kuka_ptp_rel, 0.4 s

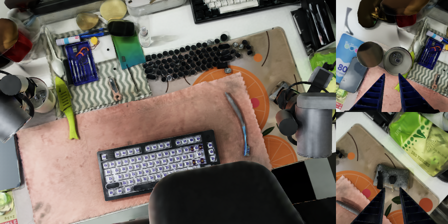R joints -53 -87 80 -137 -35 72 31, 280 -351 98, 35 -29 -89, -63 -77 0, 30. L joints -73 89 -75 -116 70 68 5, 400 348 187, 32 18 -93, 50 -87 0, 29. Camera 147 22 1113, 16 -3 -99, -18 -98 0

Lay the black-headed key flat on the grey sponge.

END
